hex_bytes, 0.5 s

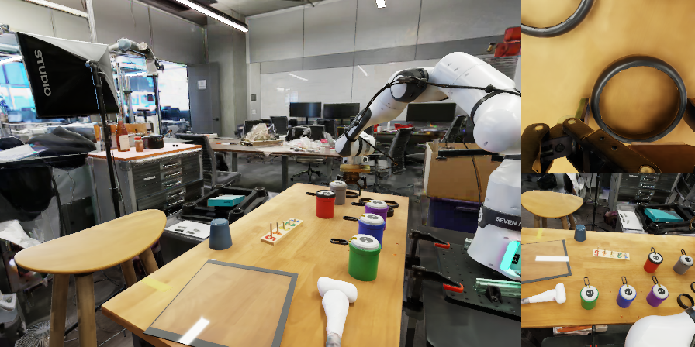R 453 425 1295, 1 100 -1, -96 2 26, 82. Camera 426, 0 23 97, 100 1 0

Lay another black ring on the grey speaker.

7FF802802800800800000
